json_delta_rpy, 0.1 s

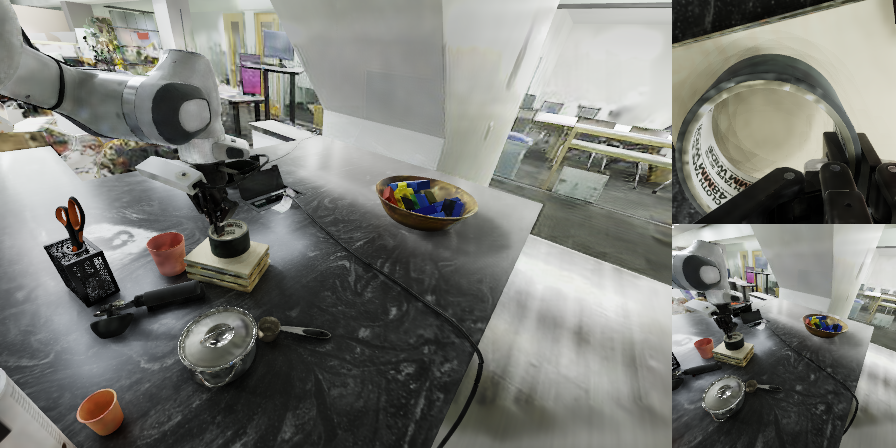R 646 195 110, 2 0 -100, -5 100 0, 10. Camera 308 -288 474, 76 39 -52, 51 -86 9

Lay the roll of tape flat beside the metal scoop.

{"arm": {"position": {"x": 9.2, "y": -25.1, "z": 1.5}, "grip": 0.00}}
